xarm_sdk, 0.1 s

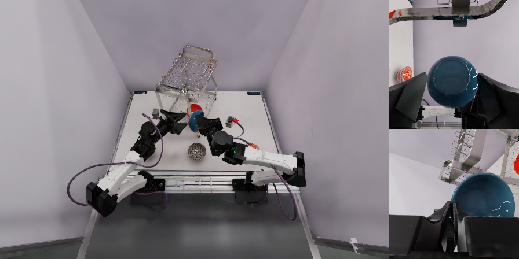R 229 -3 398, 97 23 3, 11 -33 -94, 5. L 258 77 342, 75 -66 0, 1 0 100, 85. Camera -191 9 982, 52 1 -86, 0 -100 -2
right.set_servo_cartesian([229.0, -2.6, 397.9, -88.0, -20.5, -77.7])
right.set_gripper_position(52)
left.set_servo_cartesian([258.3, 76.8, 341.7, 90.3, 0.3, 48.8])
left.set_gripper_position(841)

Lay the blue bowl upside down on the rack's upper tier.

right.set_servo_cartesian([229.0, -2.6, 397.8, -88.0, -20.5, -77.7])
right.set_gripper_position(0)
left.set_servo_cartesian([258.0, 67.6, 341.0, 90.2, 1.1, 48.8])
left.set_gripper_position(847)
